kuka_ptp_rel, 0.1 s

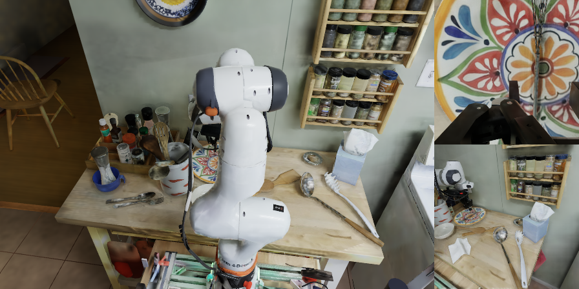R joints 4 9 8 -132 -2 142 21, 514 109 90, 0 0 -100, 14 99 0, 48. Camera -499 -13 979, 76 11 -64, 14 -99 0

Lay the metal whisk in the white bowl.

PTP_REL {A1 0.16, A2 1.87, A3 -0.15, A4 -0.10, A5 -0.69, A6 2.20, A7 0.23}
GRIP(33.6)
